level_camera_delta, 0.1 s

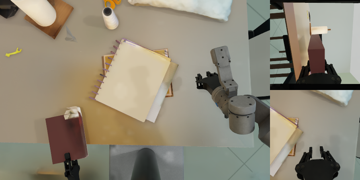R 203 750 120, -11 85 52, 98 0 22, 25. L -286 802 -168, -21 1 98, 0 -100 1, 41. Camera 861, -5 99 9, 100 5 0

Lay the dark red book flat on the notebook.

R500500500500500500501 L516473518500507500459
